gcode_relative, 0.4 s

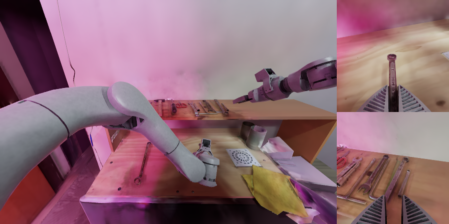R 701 -358 375, 81 22 -55, 26 -96 -1, 27. L 605 -160 80, 79 -17 -58, -26 -96 -7, 14. Base. Camera 48 18 611, 91 1 -41, 1 -100 -1

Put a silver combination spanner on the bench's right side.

T1 G91 G1 X0.0 Y0.0 Z0.0 A0.0 B0.0 C0.0 S27.4
T2 G91 G1 X7.3 Y9.9 Z-53.7 A-4.1 B-1.5 C8.9 S0.0
